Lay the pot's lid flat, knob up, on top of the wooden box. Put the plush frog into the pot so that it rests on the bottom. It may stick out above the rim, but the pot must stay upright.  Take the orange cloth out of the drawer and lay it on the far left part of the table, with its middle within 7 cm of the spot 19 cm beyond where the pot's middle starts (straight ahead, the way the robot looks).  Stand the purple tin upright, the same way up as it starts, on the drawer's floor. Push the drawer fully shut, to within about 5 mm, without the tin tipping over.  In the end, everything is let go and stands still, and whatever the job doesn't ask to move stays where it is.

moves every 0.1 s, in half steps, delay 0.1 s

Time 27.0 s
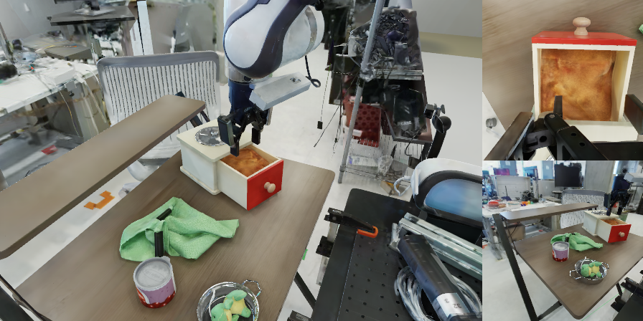C534 R503603408499600504429502430066e574468341

R508512503490506499500
R506508501490506499500
R506510501492504499500
R506510501492504499500
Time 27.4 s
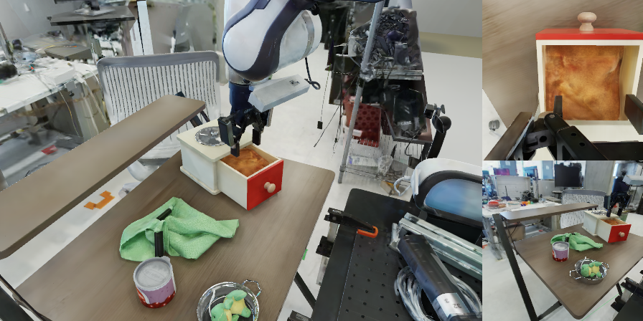C534 R503605410500600504428502431066e573470342

R506506497492502499500
R507504495492502499500
R505500493492502501500
R505498491492502501500
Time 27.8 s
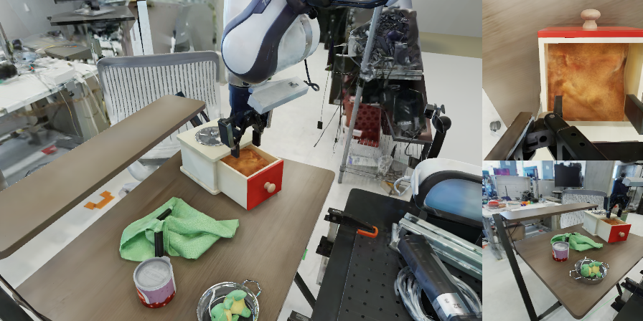C534 R503606411500600504427503431066e572471343

R505496491492502501500
R505496489492502501500
R505496489492500501500
R503496490494500499500
